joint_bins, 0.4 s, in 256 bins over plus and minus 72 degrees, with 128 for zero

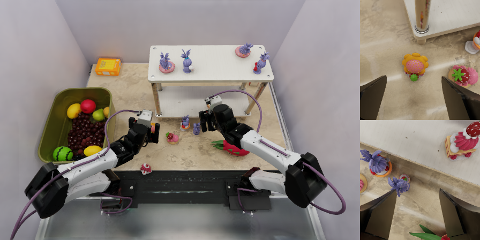R joints 34 67 38 -7 10 8, 289 -132 131, 74 31 -59, 38 -93 -1, 68. L joints -44 58 21 6 -26 -15, 257 150 105, 86 -21 -47, -24 -97 0, 84. Camera -167 9 954, 49 -1 -87, -1 -100 1

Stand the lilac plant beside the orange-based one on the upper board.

121 123 119 133 103 112 203 128 128 128 128 128 128 250
